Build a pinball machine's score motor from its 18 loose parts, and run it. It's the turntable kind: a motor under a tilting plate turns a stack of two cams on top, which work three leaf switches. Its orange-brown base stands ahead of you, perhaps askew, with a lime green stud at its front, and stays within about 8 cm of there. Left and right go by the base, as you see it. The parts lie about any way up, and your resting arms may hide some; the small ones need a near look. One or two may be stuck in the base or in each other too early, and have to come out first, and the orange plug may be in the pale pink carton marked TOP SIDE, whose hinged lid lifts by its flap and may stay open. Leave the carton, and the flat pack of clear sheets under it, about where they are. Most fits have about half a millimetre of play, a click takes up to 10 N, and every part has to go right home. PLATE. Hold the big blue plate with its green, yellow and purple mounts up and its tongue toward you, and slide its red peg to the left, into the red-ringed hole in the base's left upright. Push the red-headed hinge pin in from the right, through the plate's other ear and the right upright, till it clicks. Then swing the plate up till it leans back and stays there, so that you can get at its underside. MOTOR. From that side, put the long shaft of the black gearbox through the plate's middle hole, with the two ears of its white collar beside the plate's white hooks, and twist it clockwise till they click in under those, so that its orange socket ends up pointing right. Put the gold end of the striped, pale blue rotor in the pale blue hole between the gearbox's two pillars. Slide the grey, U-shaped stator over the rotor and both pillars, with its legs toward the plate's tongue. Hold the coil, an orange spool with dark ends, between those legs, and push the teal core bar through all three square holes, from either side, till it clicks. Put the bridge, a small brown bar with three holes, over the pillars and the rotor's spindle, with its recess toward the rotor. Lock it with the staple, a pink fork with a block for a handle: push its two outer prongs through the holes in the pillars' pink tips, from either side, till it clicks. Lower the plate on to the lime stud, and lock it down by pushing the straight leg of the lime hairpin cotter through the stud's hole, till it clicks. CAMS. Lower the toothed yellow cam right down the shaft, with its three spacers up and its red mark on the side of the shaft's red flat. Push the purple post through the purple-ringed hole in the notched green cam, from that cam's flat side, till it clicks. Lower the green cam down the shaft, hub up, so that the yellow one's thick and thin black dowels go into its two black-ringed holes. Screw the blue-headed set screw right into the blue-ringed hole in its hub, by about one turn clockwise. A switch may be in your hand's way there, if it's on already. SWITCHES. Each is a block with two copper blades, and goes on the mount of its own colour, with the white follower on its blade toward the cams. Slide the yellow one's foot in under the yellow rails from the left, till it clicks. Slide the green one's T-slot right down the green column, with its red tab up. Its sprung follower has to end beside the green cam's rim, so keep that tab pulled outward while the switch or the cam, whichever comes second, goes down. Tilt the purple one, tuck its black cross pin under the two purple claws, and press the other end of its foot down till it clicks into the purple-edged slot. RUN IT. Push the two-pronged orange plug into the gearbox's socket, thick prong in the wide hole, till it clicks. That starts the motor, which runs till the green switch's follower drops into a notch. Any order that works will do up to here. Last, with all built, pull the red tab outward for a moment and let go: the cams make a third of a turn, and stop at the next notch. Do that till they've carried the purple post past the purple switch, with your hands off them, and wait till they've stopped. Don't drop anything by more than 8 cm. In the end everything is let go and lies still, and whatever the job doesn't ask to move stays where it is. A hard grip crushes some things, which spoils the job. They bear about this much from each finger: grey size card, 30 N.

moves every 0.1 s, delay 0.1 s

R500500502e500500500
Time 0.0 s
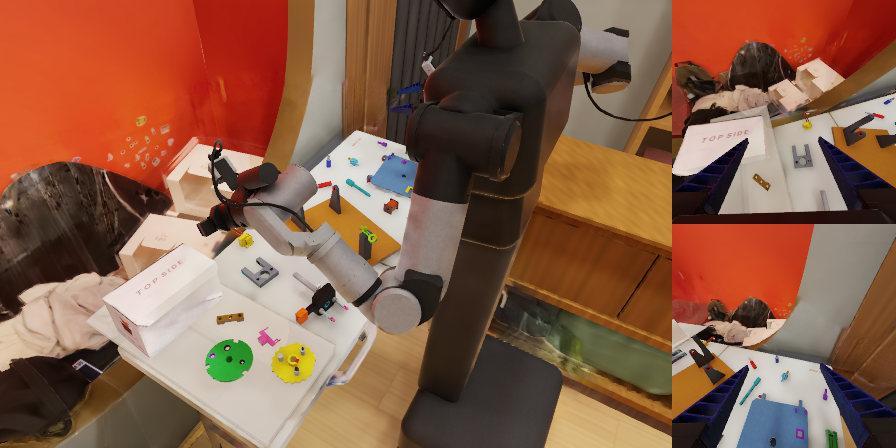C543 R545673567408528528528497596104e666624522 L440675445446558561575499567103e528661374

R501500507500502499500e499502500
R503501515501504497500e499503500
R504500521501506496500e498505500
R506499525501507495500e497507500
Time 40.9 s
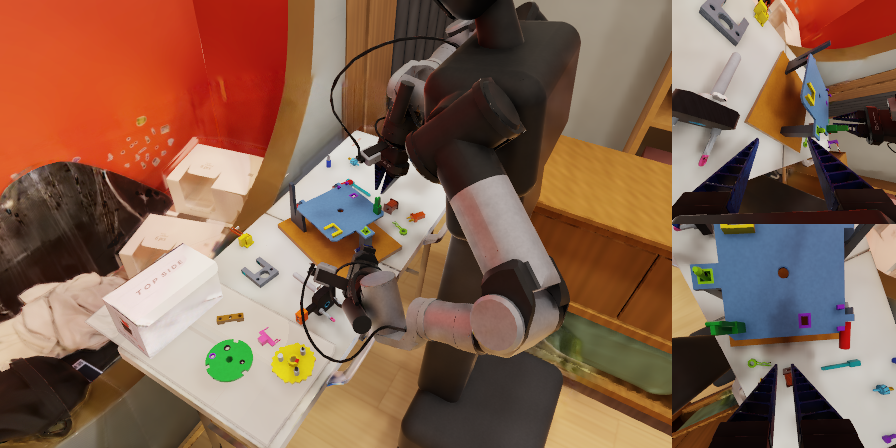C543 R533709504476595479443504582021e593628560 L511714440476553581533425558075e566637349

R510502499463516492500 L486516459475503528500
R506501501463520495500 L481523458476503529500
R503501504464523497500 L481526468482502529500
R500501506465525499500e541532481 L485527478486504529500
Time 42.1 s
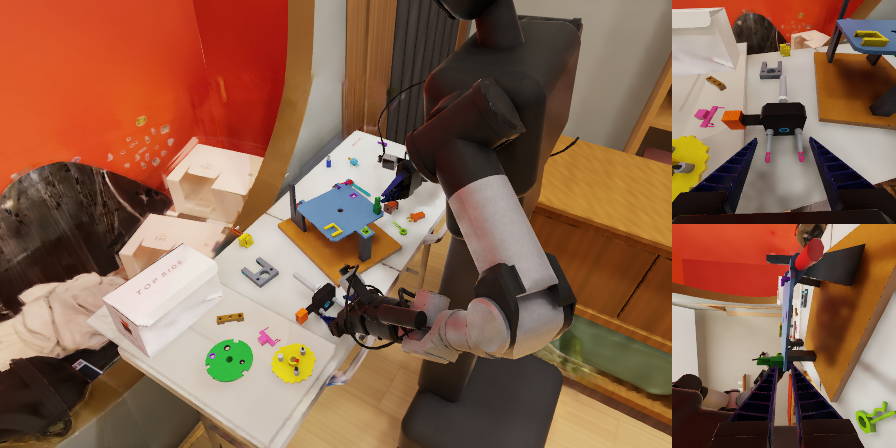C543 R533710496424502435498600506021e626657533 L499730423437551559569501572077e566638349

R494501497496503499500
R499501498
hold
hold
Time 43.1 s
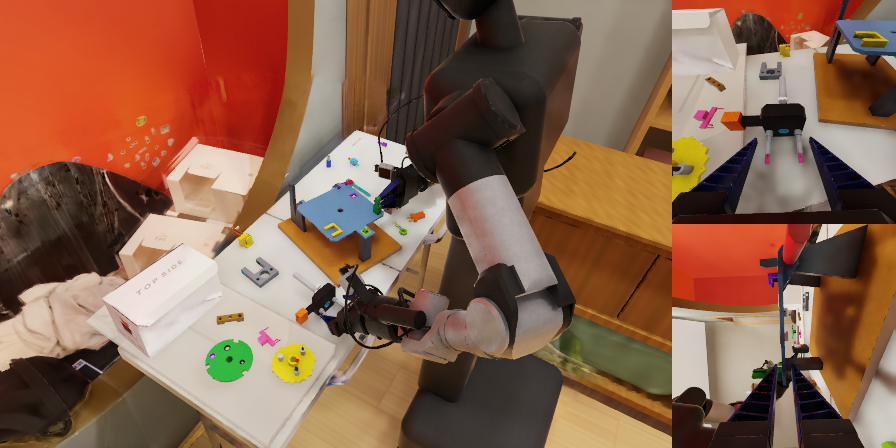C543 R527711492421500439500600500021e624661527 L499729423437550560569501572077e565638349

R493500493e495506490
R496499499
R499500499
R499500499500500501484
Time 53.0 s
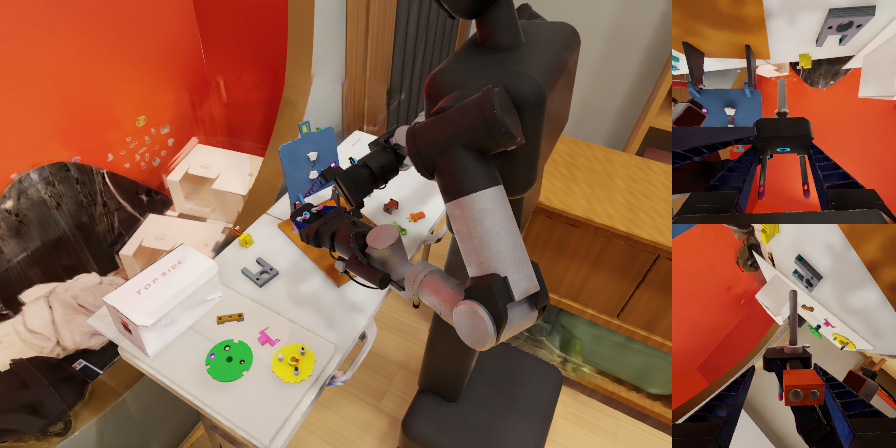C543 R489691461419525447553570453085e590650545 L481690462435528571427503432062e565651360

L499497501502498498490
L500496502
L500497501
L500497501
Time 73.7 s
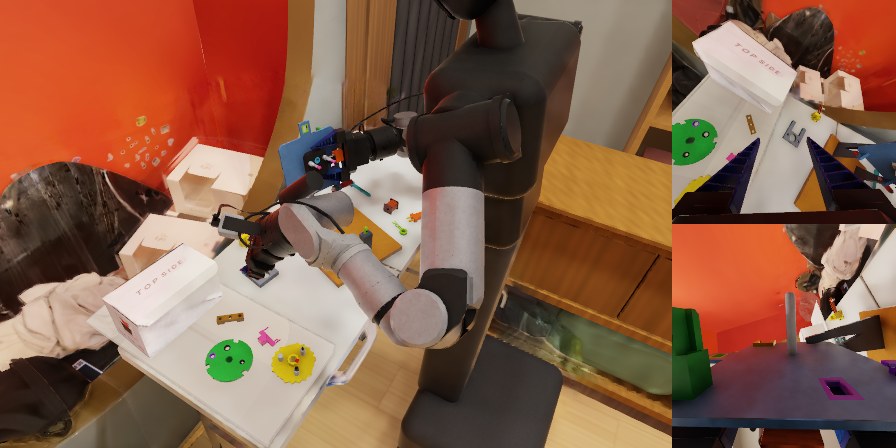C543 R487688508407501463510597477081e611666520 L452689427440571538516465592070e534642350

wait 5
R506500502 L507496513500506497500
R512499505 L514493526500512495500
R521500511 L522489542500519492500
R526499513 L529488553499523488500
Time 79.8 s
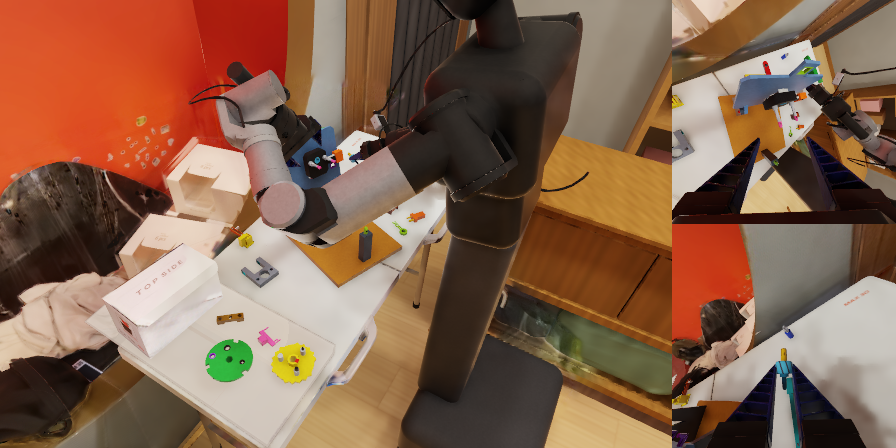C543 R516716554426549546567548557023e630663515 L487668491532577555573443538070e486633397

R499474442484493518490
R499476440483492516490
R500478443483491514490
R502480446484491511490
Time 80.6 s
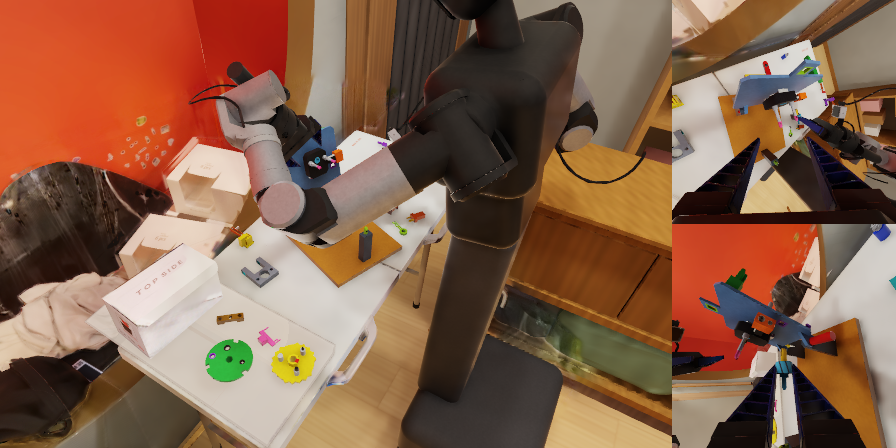C543 R515697505404527505527592529023e646656507 L487668491532577555573443538070e486633397

R482472457475497508490
R465468476474504509490
R459473501481510507490
R463484519488513503490
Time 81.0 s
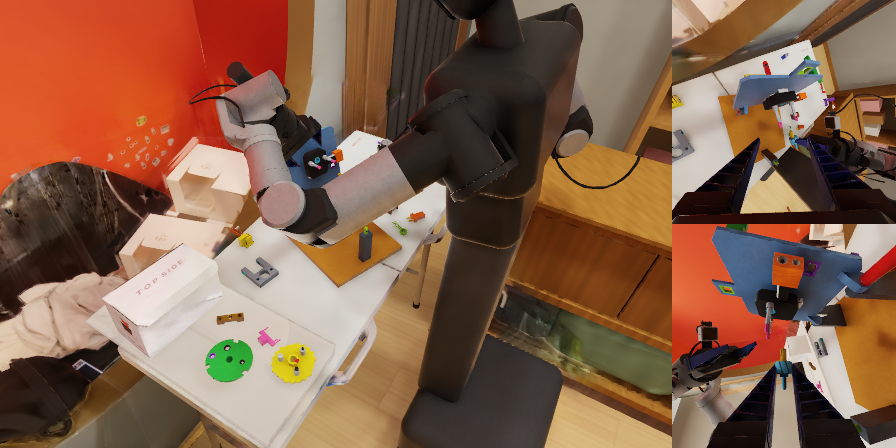C543 R506685490401515497516599495023e641660503 L487668491532577555573443538070e486633397

R471492526494511501490
R479497522497508501490
R487501517499504500490
R492501511
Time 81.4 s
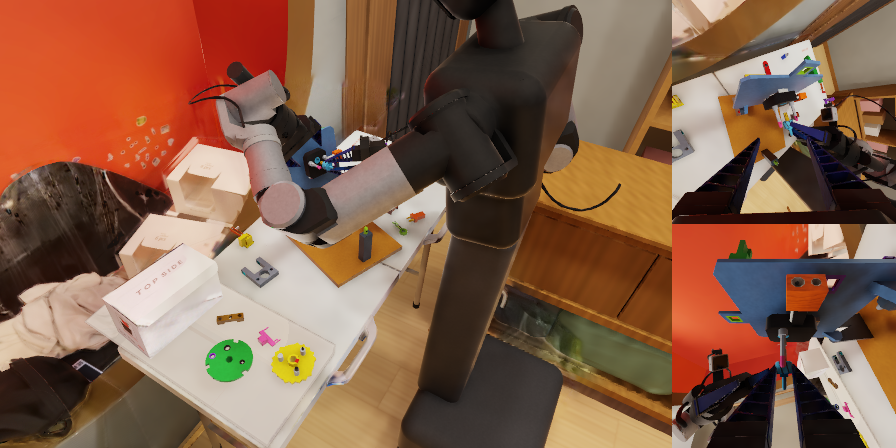C543 R495682498401513509512598484023e632665495 L487668491532577555573443538070e486633397

R496501507
R499501504
R500501502
R500501502
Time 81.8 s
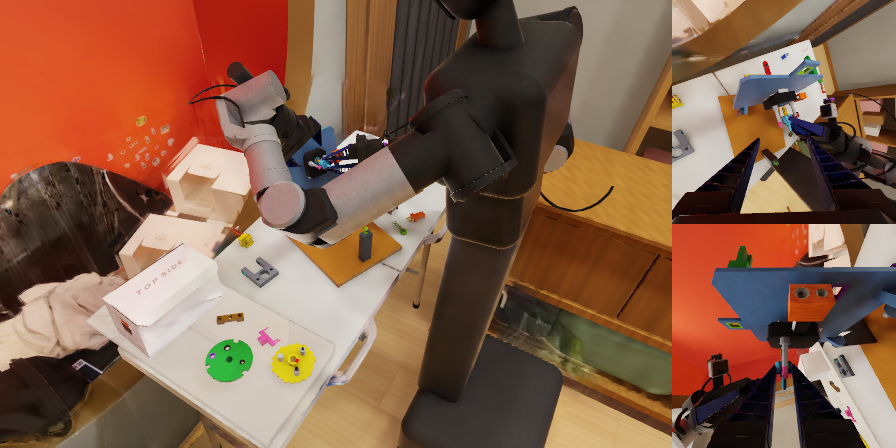C543 R494682500401514509512598484023e630665496 L487668491532577555573443538070e486633397

R500501502
R500501502
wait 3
R500500502499500500490
R500500502497500500490
R498501504
R496501505
R496502505
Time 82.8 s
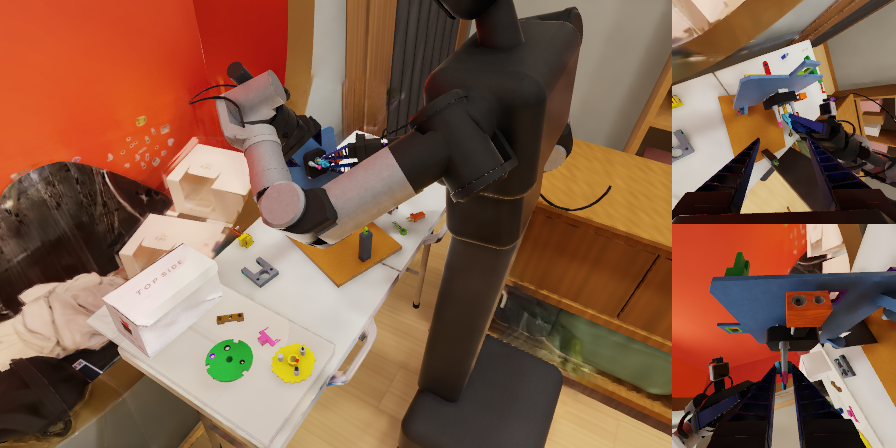C543 R493682501401514509512598482023e630666497 L487668491532577555573443538070e486633397

R498501503
hold
hold
hold
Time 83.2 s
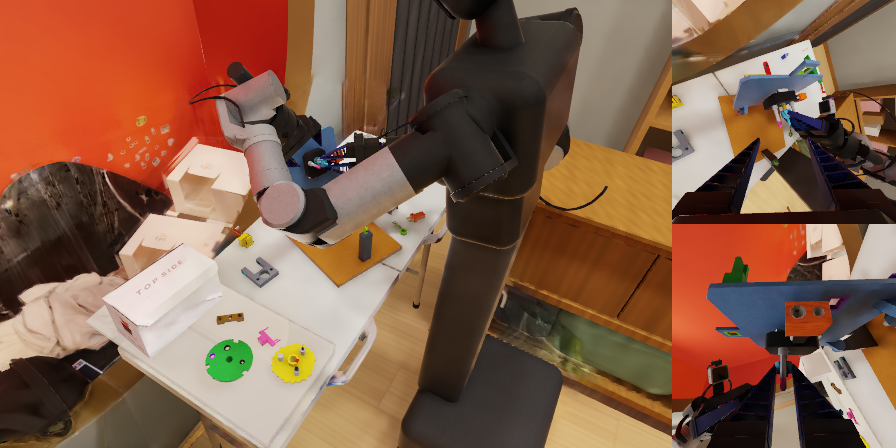C543 R493683502401514509512598482023e629666499 L487668491532577555573443538070e486633397

hold
R498500502
R496501504
R495501505
R496501504
R498500502
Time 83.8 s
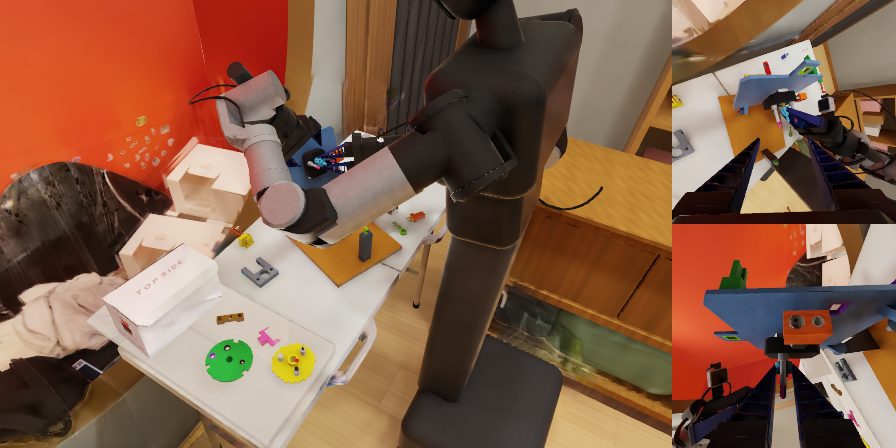C543 R491683503401514509512597481023e628666500 L487668491532577555573443538070e486633397

hold
hold
hold
R499500501501500500514
R499500501501500500513
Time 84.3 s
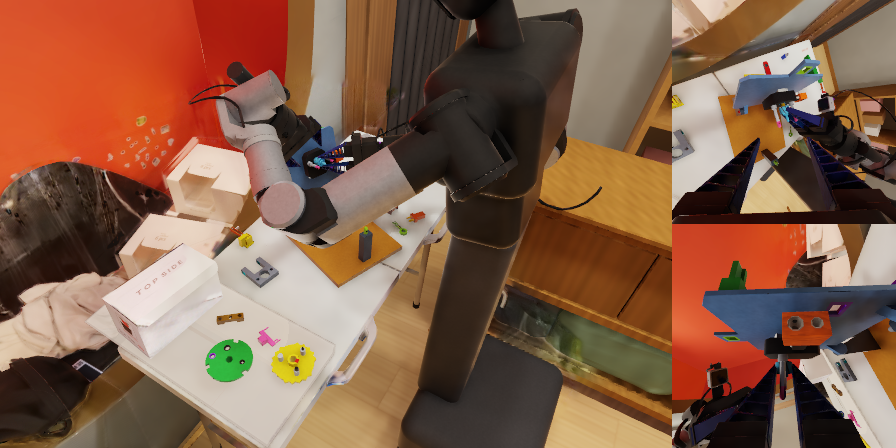C543 R491683504401514509512597481024e627666500 L487668491532577555573443538070e486633397

R499499501501501500511
hold
hold
hold
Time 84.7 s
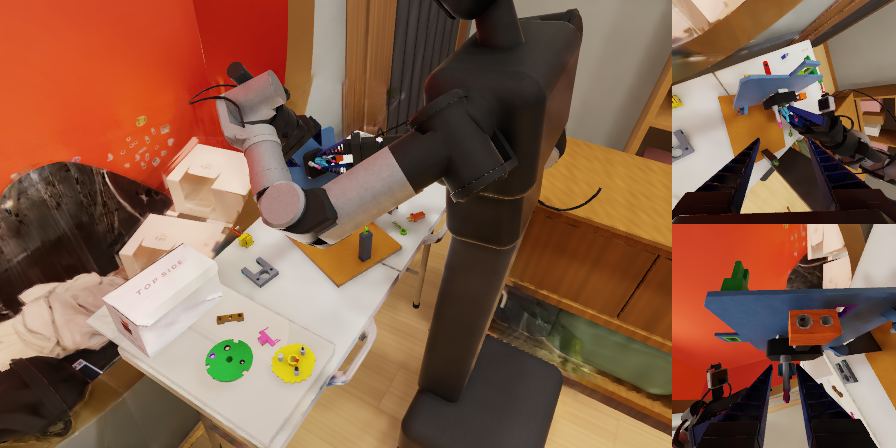C543 R491683504401514509512598482035e627666499 L487668491532577555573443538070e486633397

hold
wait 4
R508499499 L495510494499499503510
R516498499 L490521487498497506510
R529496502 L486536477496496510506
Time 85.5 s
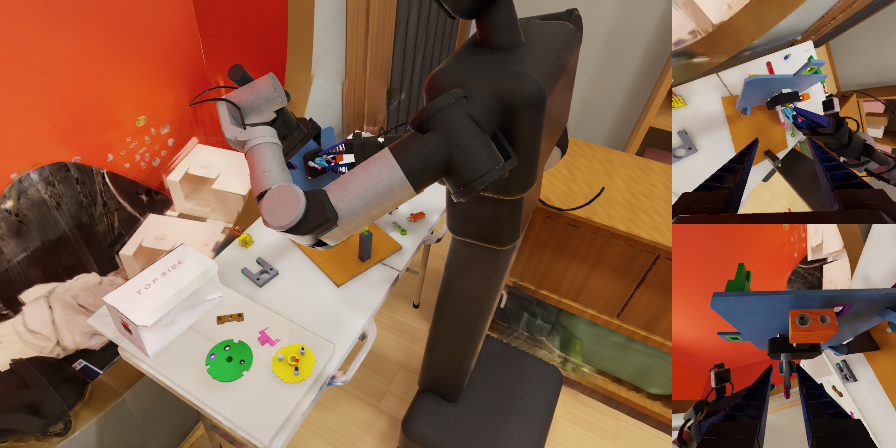C543 R493683504401514510512598482035e630665499 L486671489529578555574445540076e487634395

R538492505501499499500 L483546473496495513500
R543486516503498495500 L483550471496495513500
R543478526505497492500 L483549471496495513500
R520482533512486486500 L481547471495494513500
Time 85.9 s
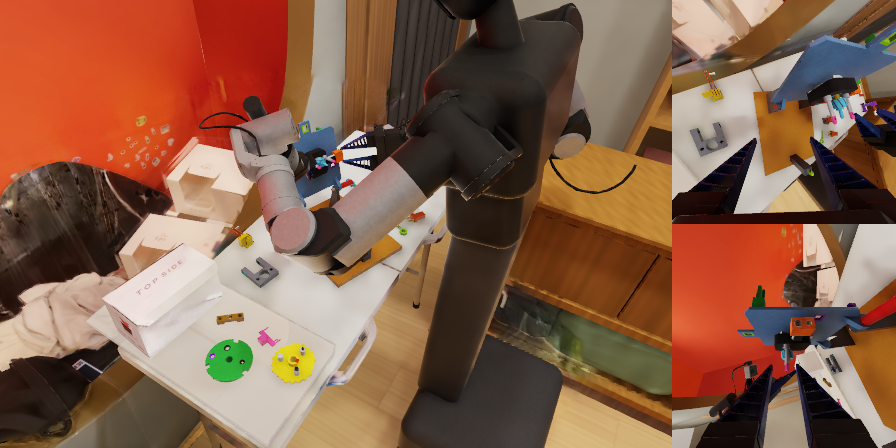C543 R508679509402519508518597485035e641656509 L477690479509585552579462548079e492638385

R498490535516476479500 L480546471495492513500
R494481521519468485500 L478545469495491512500
R503476501517462491500 L479545467495490511500
R517480493514464494500 L477544466494489510500e524517488
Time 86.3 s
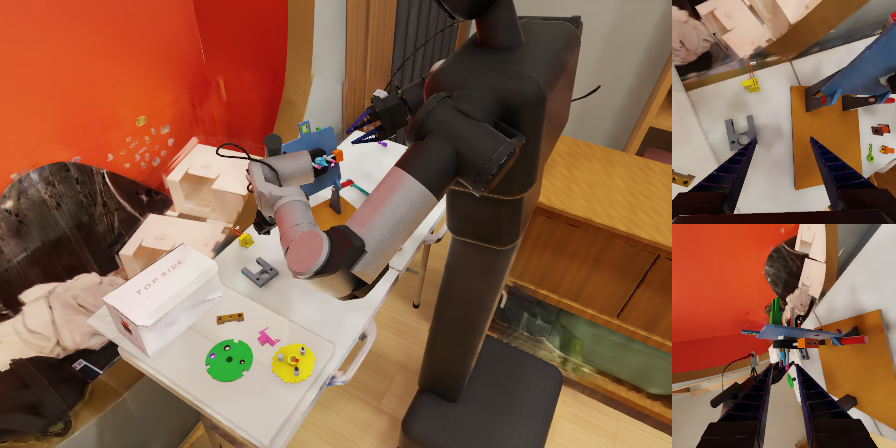C543 R512673516412542479539591515035e635630552 L467708467486588546578482560079e500643376

R524476497513467498500e442362524 L480544466494490510500e524519493
R527476504510474500500e462390506 L482538472496491509500
R530473516511477501500e481407496 L487533477496493506500
R527476524509483501500e496427492 L491523488498496503500
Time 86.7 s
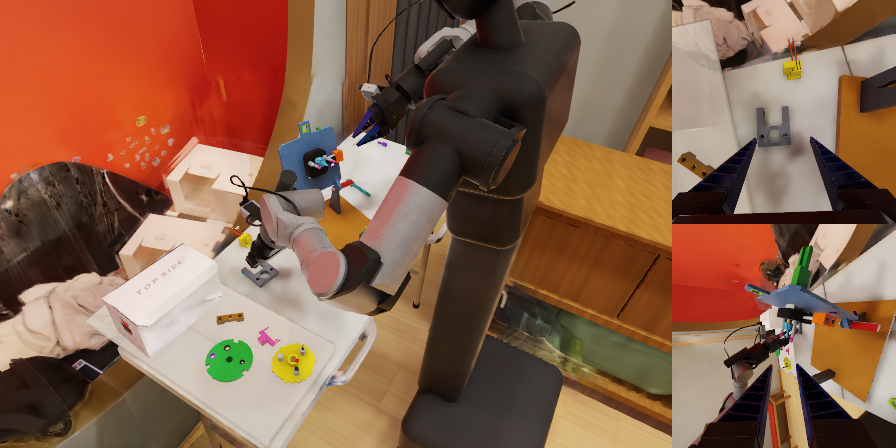C543 R515669508424546455532588535035e618600566 L458725455467587537571497570079e508649373

R523482524507489499500e506450491 L494515495499498502500
R516490518504494499500e508472493 L496507498
R504497509 L500503499
hold
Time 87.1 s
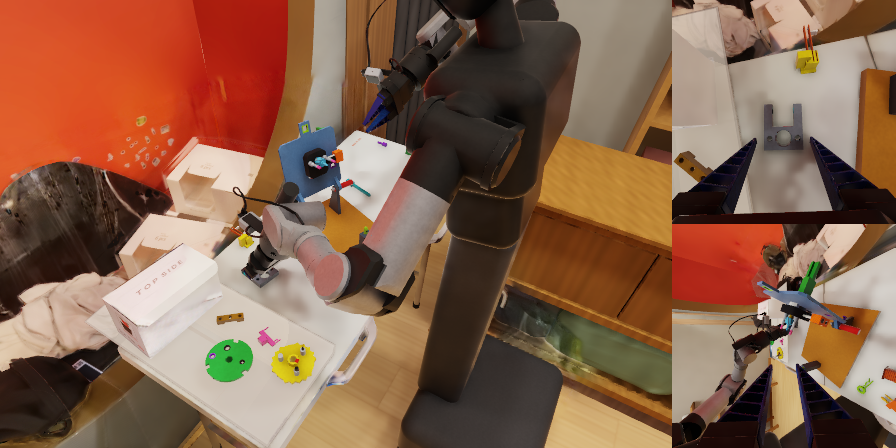C543 R521664513429549449527585545035e617584565 L456730453464587534569500572079e510651374

hold
hold
L498504502
L496509504
L494512505
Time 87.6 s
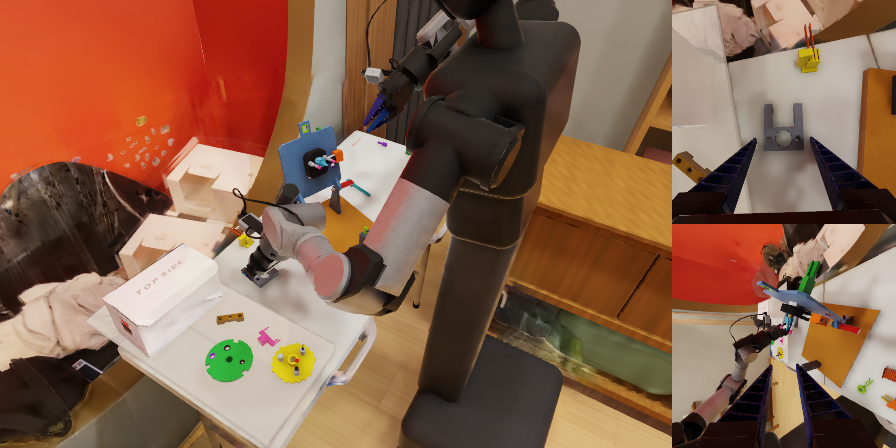C543 R521664514429549449527585545035e617584565 L455732453464587534569500573079e510652375

L493513506
L495510504
L496506503
L497502502
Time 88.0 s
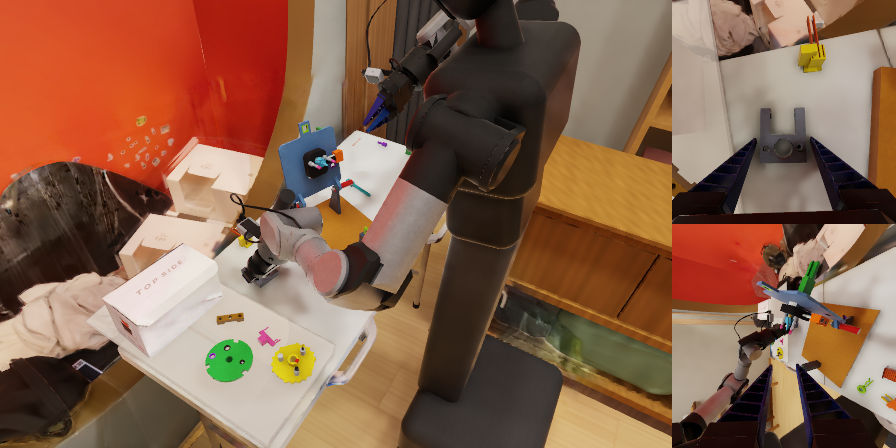C543 R521664514429549449527585545035e617584565 L454737454464587534569500573079e510654378

L498500502
L499499502500500500460
L499499502500500500460
L499499501500500500460
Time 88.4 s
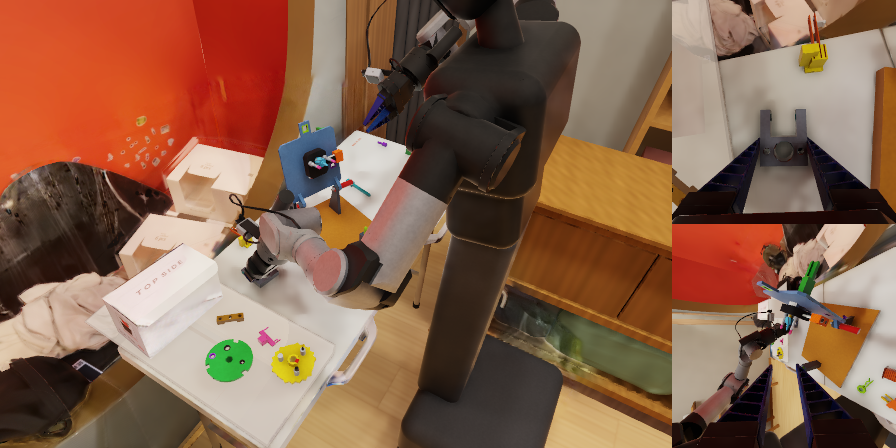C543 R521664514429549449527585545035e617584565 L453737455464587534569500573065e510654379

L499499500500500500460
L499500500500500500460
L499500500500500500460
L500500500
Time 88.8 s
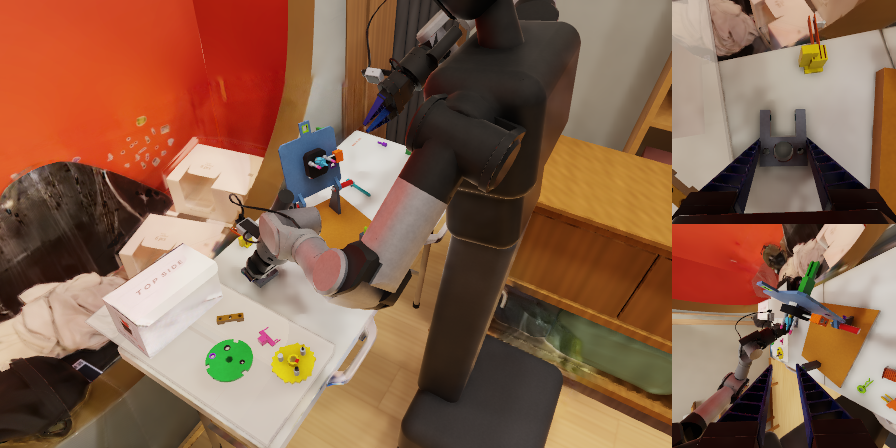C543 R521664514429549449527585545035e617584565 L453737455464587534569500573064e509654379

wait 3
L500491501
L500483500
L505465501510503506490
L512452503520506510490
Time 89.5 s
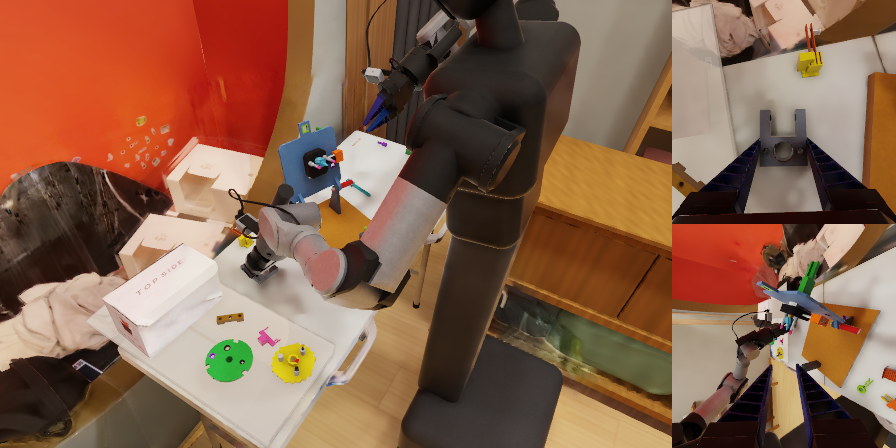C543 R521664514429549449527585545035e617584565 L453731456463585537569499572064e510652376

L527453509523509510490
L534454519524512510490
L538457524524513509490
L536459524523511509490
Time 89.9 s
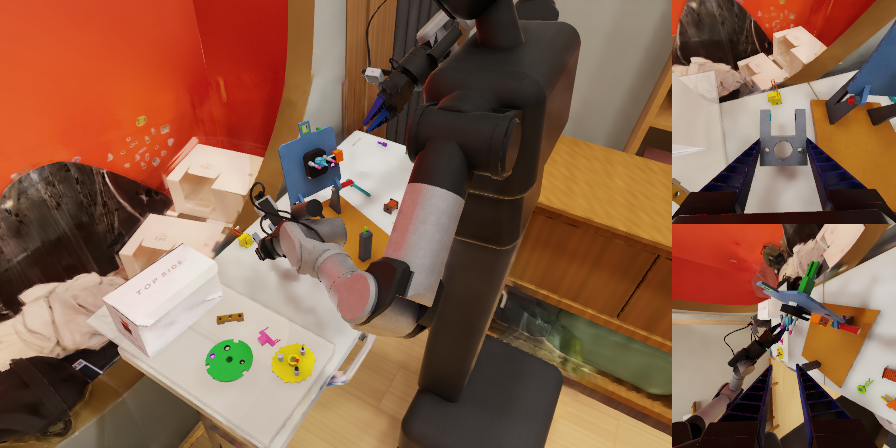C543 R521664514429549449527585545035e617584565 L464711462459561568580488558064e521647360

L535458526524509510490e528502490
L533458527526507511490
L527461525527501514490
L523466523526496517490
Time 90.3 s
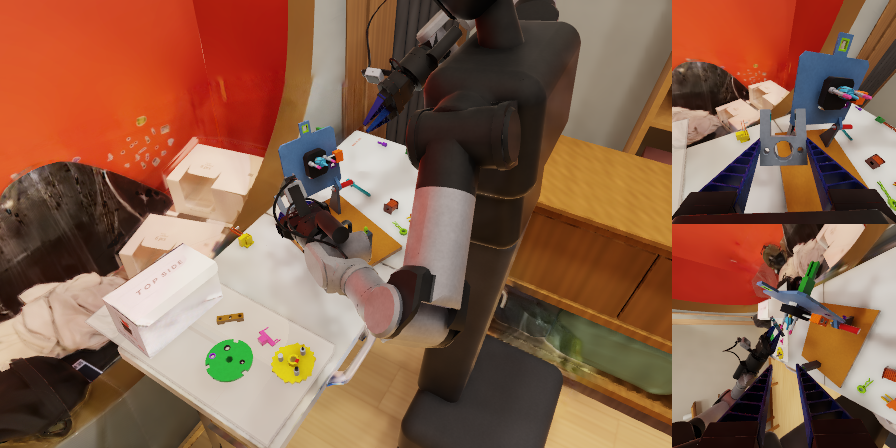C543 R521664514429549449527585545035e617584565 L477692474461524589589485543064e533649357

L526475525522490517490
L528483528518485517490
L533487530513486513490
L535489529508489510490
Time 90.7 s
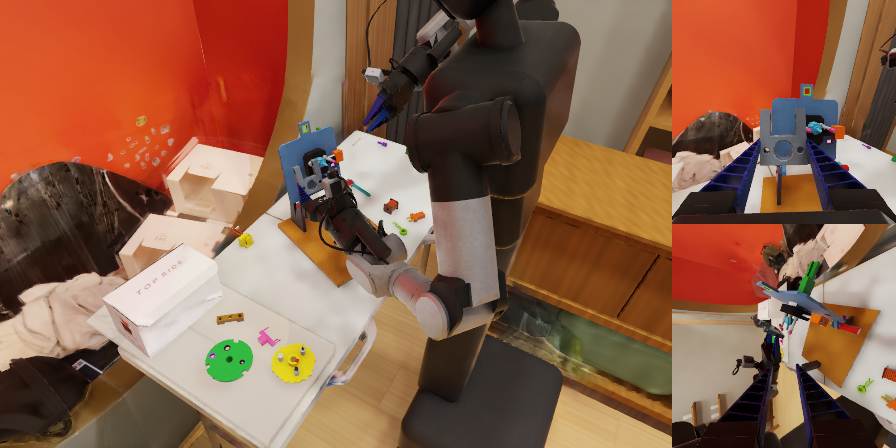C543 R521664514429549449527585545035e617584565 L488680486448485584585495552064e555662372

L527490525504493506490
L519492523502496503490
L508495516501498502490
L501500511
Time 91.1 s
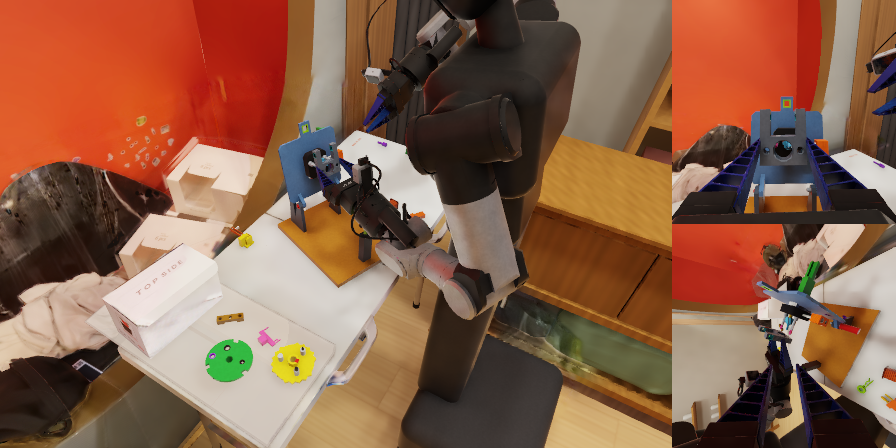C543 R521664514429549449527585545035e617584565 L497676496442475577580499560064e567665386

L498501505e492503502
Le493502499
hold
hold
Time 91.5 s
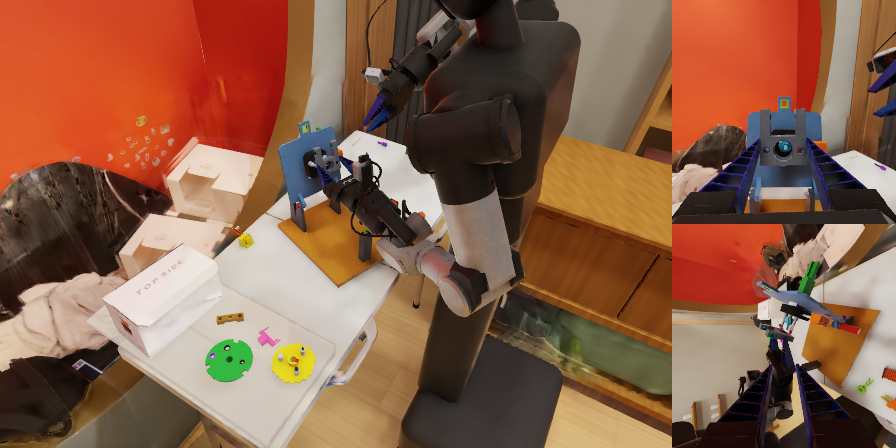C543 R521664514429549449527585545035e617584565 L497676498442475577580499560064e567666387

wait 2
L502502501500499502490
L503503502499498505490
L501503504499499503490
L498501505
